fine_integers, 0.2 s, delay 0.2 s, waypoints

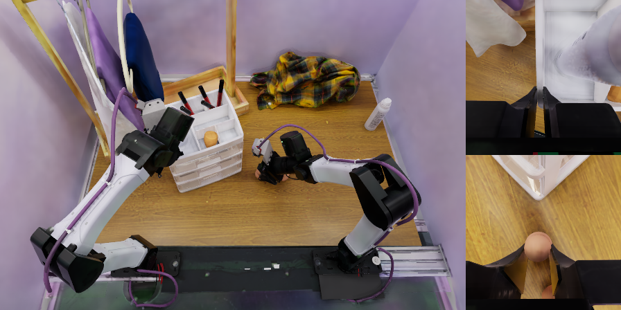R 295 -63 29, 27 71 -65, 94 -35 1, 29. L 264 229 242, 66 26 -70, 36 -93 0, 8. Camera -160 45 958, 50 -1 -87, -1 -100 0
29499,-6271,2889,-20408,-14292,-9523,2914,26424,22865,24212,-27277,-5137,-11400,847

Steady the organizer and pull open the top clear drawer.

28830,-6428,2583,-20013,-14414,-9470,5198,26313,22728,23822,-27324,-5109,-11277,0
